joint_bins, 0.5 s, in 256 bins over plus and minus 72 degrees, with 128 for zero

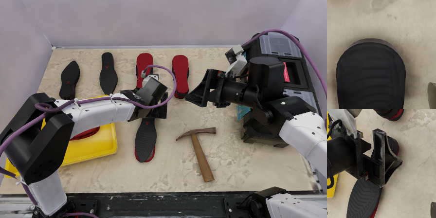R joints 15 70 51 -13 -30 23, 312 -120 216, 58 67 -46, 38 -72 -58, 90. L joints -42 112 71 -18 -22 -32, 359 47 32, 59 -3 -81, -6 -100 -1, 89. Camera 0 -7 694, 49 -1 -87, -1 -100 0

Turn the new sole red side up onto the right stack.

128 128 128 128 127 128 255 128 128 128 128 128 128 254
